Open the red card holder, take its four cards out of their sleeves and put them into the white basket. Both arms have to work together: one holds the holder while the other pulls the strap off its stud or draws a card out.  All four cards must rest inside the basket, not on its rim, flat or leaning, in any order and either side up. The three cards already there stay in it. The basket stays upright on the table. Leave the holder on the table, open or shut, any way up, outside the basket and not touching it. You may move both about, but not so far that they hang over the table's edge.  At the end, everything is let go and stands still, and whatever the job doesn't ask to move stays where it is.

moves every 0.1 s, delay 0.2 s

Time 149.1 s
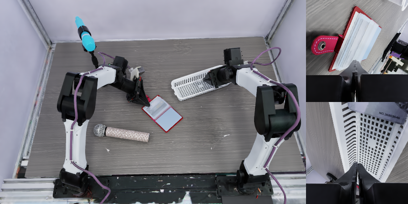C561 R554727403480583552529556422000 L492735377579561490561421496000

R501515495498500500516
R501514494
R501514493
R500515492497500500500
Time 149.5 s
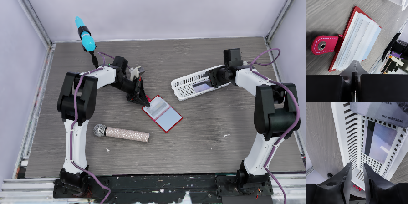C561 R554727404480582554529557423017 L492735377579561490561421496000

R500514493497500500500
R502502490
R504488489
R505471485
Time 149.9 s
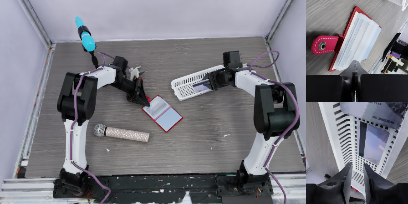C561 R554731402480583551529555422017 L492735377578561490561421495000

R507456481
R506451482
R494461474503496501500
R482476467503492502500
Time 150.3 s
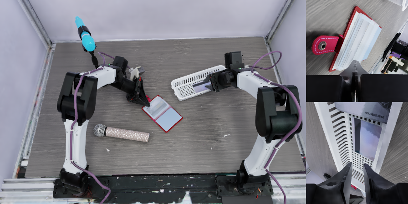C561 R556727399481584551529554421017 L492735377578561490561421495000

R472487459503490503500
R474490466502491503500
R469488471505490504500
R468487474508490505500
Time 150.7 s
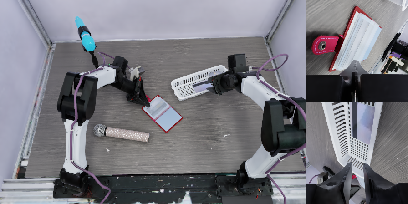C561 R554722390479583551531555423017 L492735377578561490561421495000

R465492467508489506500
R469490473507490506500
R469488477508491506495 L497500503
R468489478509491507495 L495500506
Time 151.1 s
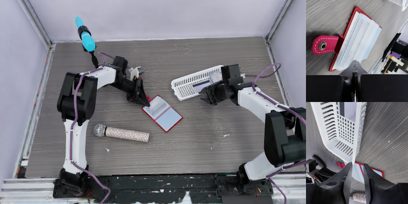C561 R547724380474582551538557427017 L492735377578561490561421495000

R464494471509490507500 L493500509
R469493476508492507500 L495500509
R470493479508493507500 L493502512
R469494480509493507500 L492507511
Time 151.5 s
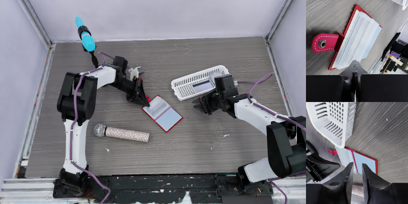C561 R539726371467579551543561433013 L492734377578561489561421497000

R467497475509492507500 L492510511
R471496479508493507500 L493512510
R477497487508495506500 L495514507
R482497494508496506500 L497515503
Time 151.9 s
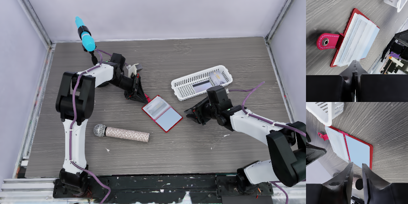C561 R531729361459576550547565440013 L490732380578561491561421495000

R484499495508497506500 L499514502
R485500495506497505500 L499513503
R486500496505497504500 L499513503
R487499498505498504500 L499512502
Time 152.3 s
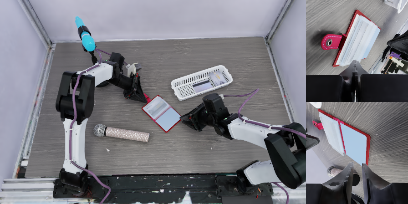C561 R527732357454572551547569445013 L489733381578562491561421495000

R489499498504498503500 L499507501
R491500497504498503500
R491500497503498503500 L501497502
R491500497503498503500 L501497501
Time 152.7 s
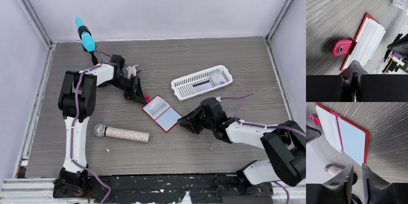C561 R524734355451570552548571448013 L489737381578562489562422495000

R492499498503499503500 L501498500
R493496500502499503500 L501498499
R494495501502500502500 L501498499
R494494502 L501498499
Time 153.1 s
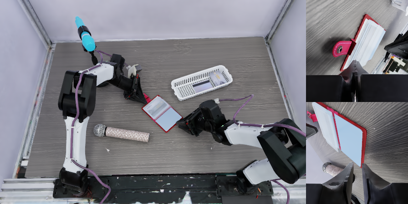C561 R523735354450569552548572450013 L489737381578562490562421495000

R495495501
R495495501
R496495502
R497496502
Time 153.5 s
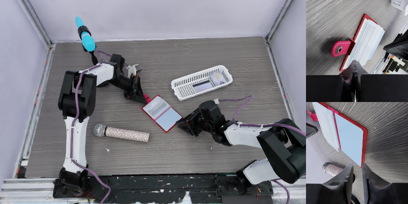C561 R523735354450569552548573450013 L489736381578561490561421495000

R498496502
R498497502
R498497502
R499497502
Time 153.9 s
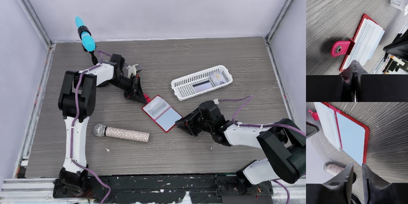C561 R522735354449568552547573450013 L489736381578561490561421495000

R499497502
R499497502
R499497502
R499497502
R499497502
R499498501
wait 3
